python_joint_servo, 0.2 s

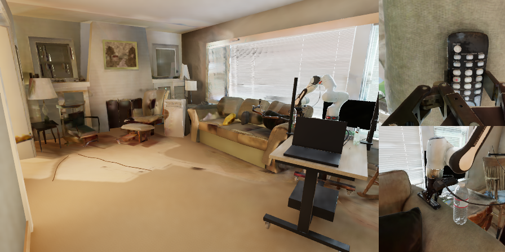R joints 38 47 1 -98 -16 150 67, 542 425 170, 15 -3 -99, 24 97 1, 48. Camera -2720 -219 770, 77 60 -23, 61 -79 0
arm.servo_j([0.668, 0.815, 0.015, -1.715, -0.280, 2.614, 1.175])
arm.gripper.move(0.048)

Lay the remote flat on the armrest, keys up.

arm.servo_j([0.669, 0.810, 0.011, -1.714, -0.281, 2.595, 1.184])
arm.gripper.move(0.008)
